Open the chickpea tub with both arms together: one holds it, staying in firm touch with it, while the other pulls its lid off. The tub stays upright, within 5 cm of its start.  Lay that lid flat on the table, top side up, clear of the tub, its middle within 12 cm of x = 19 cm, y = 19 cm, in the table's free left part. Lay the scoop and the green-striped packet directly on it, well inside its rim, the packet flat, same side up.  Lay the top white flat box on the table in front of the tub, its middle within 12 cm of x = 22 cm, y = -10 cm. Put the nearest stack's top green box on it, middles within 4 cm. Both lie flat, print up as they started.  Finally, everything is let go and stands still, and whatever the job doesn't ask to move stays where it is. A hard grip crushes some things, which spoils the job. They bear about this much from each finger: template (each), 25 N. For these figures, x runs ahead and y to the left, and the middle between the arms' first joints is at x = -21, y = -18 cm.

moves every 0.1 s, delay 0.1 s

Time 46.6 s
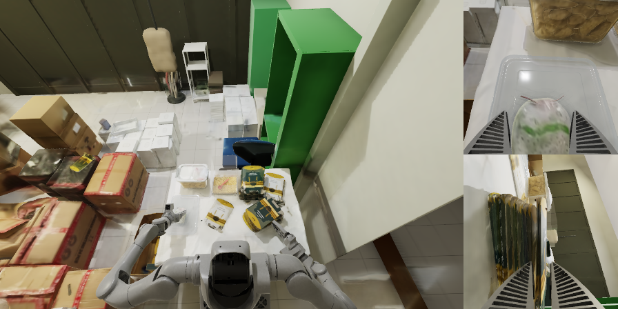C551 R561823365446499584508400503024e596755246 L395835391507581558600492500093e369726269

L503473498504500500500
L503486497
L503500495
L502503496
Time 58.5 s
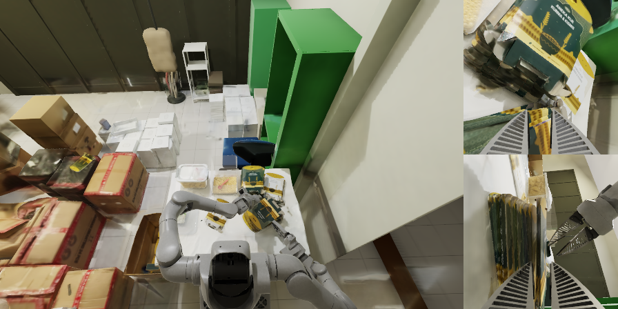C551 R561823365446499584508400503024e596755246 L540819405544576548573439530032e432714360

hold
L502500497
L503500495
L503501494
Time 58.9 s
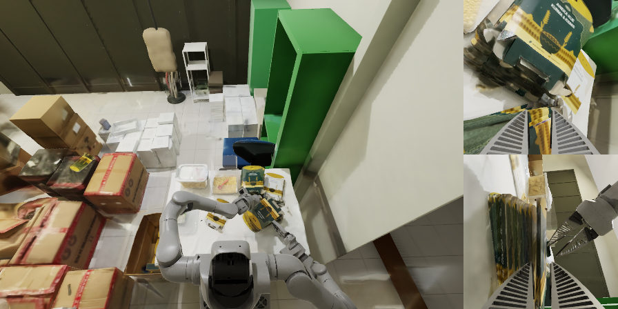C551 R561823365446499584508400503024e596755246 L541820404544576547573439530032e433715360

L503500494
L503500495
L504499496
L502499498
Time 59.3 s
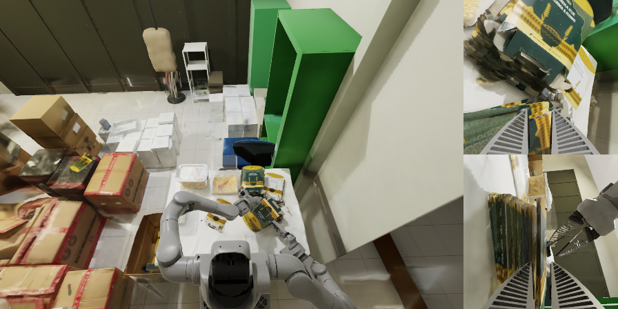C551 R561823365446499584508400503024e596755246 L542820402544576547573439531032e434715360

L502499498
L502499497
L503499497
L501498499
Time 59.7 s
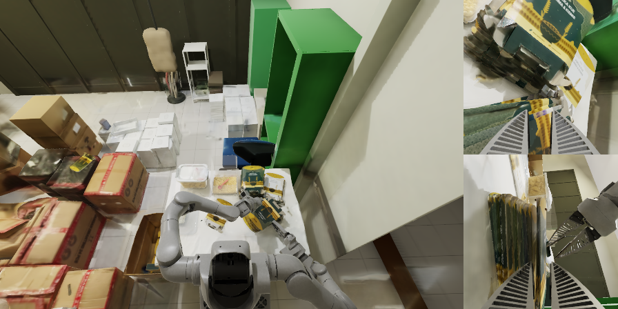C551 R561823365446499584508400503024e596755246 L543820400544576547573439531032e435716360

L500498501
L499499502
L499499503
L499498503
L499499502
hold
